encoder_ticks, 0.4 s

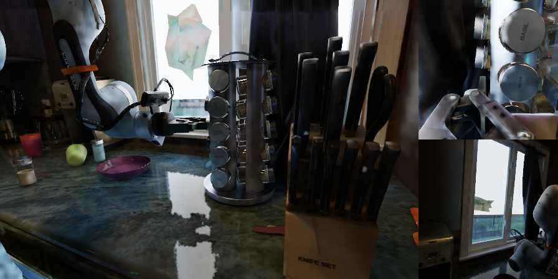R joints 26 24 -11 -136 -85 92 -20, 484 -150 181, 20 -98 1, -98 -20 0, 69. Camera -47 -405 278, 88 42 -24, 42 -91 -4
2346,2323,1920,505,1081,3096,1823,69

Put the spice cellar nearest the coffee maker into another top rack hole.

2397,2261,2015,551,1270,3123,1776,69
